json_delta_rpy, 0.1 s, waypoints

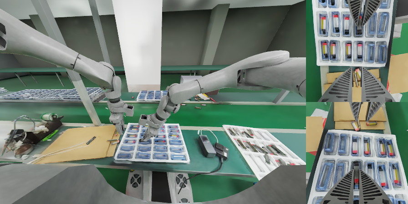R 151 99 58, 11 42 -90, 99 -2 11, 12. L 165 250 117, 0 6 -100, -100 1 0, 23. Base. Camera -236 24 577, 86 2 -50, 1 -100 -2

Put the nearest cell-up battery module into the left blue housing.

{"right": {"position": {"x": 0.0, "y": 2.0, "z": -4.0}, "rotation": {"roll": -0.7, "pitch": -0.1, "yaw": 0.0}, "grip": 0.00}, "left": {"position": {"x": 0.2, "y": -0.3, "z": -0.8}, "rotation": {"roll": 0.0, "pitch": -0.1, "yaw": -0.1}, "grip": 0.20}, "base": {"forward": -0.4, "left": -0.1, "turn_left": 0.0}}
